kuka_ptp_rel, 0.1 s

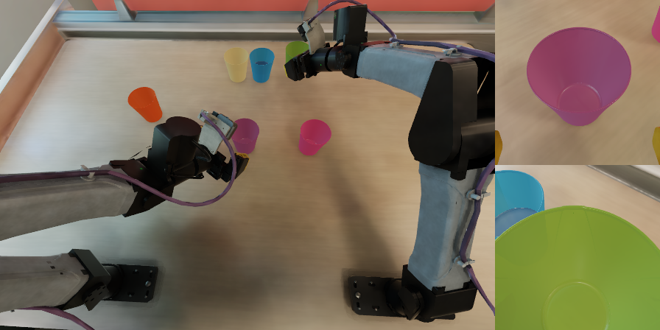R joints 12 138 107 -8 -23 -17, 607 -118 88, 62 53 -58, 64 -77 -1, 68. L joints -38 89 32 22 0 0, 314 68 85, 65 -50 -57, -61 -79 0, 92. Camera 53 -2 549, 41 4 -91, 4 -100 -2

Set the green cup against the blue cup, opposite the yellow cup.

R: PTP_REL {A1 0.26, A2 1.29, A3 1.06, A4 0.29, A5 0.19, A6 0.16}
R: GRIP(65.2)
L: PTP_REL {A1 -0.13, A2 2.71, A3 1.11, A4 1.86, A5 -0.11, A6 -0.08}
L: GRIP(93.0)
